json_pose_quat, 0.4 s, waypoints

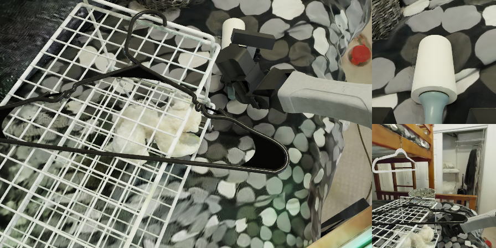R 590 158 329, 77 -40 -49, -54 -83 -16, 20. Camera 209 503 1074, 37 -20 -91, -48 -88 0
{"arm": {"position": [0.590, 0.158, 0.329], "rotation": [0.074, 0.817, -0.283, 0.497], "gripper": 0.020}}

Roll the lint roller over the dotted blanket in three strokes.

{"arm": {"position": [0.622, 0.142, 0.396], "rotation": [-0.013, 0.804, -0.329, 0.495], "gripper": 0.000}}
